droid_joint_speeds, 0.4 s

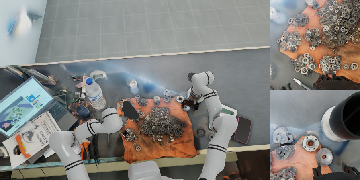R joints 74 69 -118 -34 -100 -102 211, 434 -311 41, -1 0 -100, -38 -92 0, 60. L joints -85 -72 115 92 86 103 -196, 325 79 89, 13 -9 -99, -86 -50 -7, 15. Camera 9 32 1128, 47 -3 -88, -12 -99 -2

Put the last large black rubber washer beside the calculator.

[0.17, 0.13, -0.05, 0.36, -0.05, 0.06, -0.20, 0.00, 0.00, 0.00, 0.00, 0.00, 0.00, 0.00, 0.00, 0.75]
